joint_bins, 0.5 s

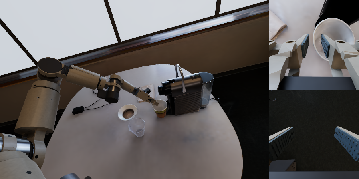R joints 118 -87 69 83 -11 -59 -155, 500 -457 -120, 52 -5 -85, -2 -100 5, 76. L joints -46 53 57 -100 -82 18 -53, 671 363 89, 44 -28 -85, -30 -94 16, 25. Base. Head 38 45. Camera 251 29 675, 51 57 -64, 57 -78 -25

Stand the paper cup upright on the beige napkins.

128 128 128 128 128 128 128 255 131 130 128 131 130 126 127 14 128 128 128 128 128
